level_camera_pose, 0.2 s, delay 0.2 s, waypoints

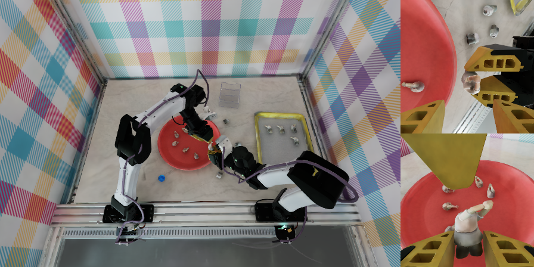R 34 846 410, -69 36 63, 70 9 71, 23. L 3 802 437, 46 81 -38, 61 -59 -52, 43. Camera 946, -2 86 50, 100 2 0
R509711352431536563570509571023 L501700359546581462561441448043

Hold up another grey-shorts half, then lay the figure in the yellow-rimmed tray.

R543724352450571550582520553000 L480716367490599487582501442033
